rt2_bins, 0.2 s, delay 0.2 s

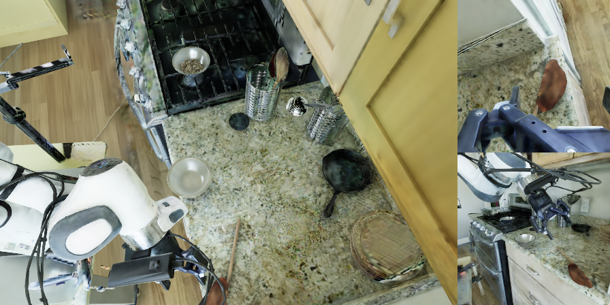R 472 -224 195, 34 -55 -76, -92 -3 -39, 88. Camera 561 -267 945, 4 44 -90, 100 -8 1

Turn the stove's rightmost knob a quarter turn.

1 128 128 128 128 128 128 0
